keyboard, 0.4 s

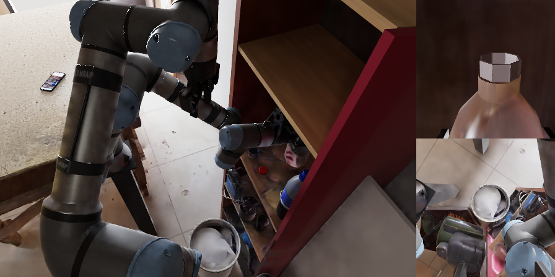R -22 542 514, -1 100 0, 53 0 85, 64. L 341 772 617, 92 26 29, 30 1 -95, 82. Camera 1194, 0 80 60, 100 0 0

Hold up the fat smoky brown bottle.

L> a5 r2 w2 x40
